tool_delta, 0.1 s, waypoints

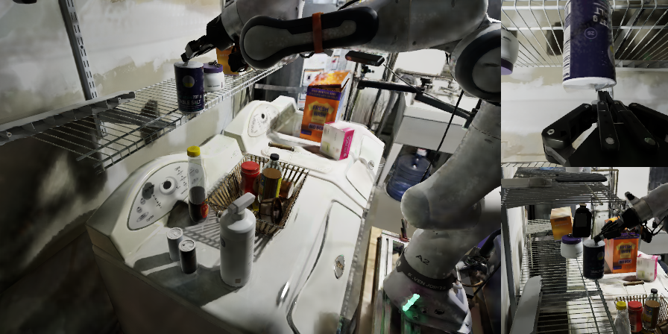R -173 155 806, -78 52 36, -42 0 -91, 0. Camera 627, 3 54 84, 100 -5 0

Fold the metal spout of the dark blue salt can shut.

R507496506500500500499
